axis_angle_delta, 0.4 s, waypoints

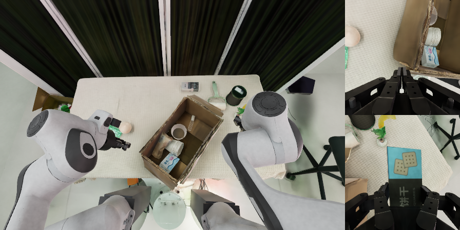R 372 -323 218, 8 -29 -95, -52 -83 21, 46. L 283 183 218, 4 -35 -93, -34 -88 32, 1. Camera 178 -16 864, 36 3 -93, 6 -100 -1

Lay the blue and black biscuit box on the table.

right position: -1.6 -10.4 -11.2; rotation: -0.66 -0.71 0.24 0.3; gripper: 3.0
left position: 3.6 8.9 -5.0; rotation: -0.40 0.14 0.90 27.4; gripper: 0.0
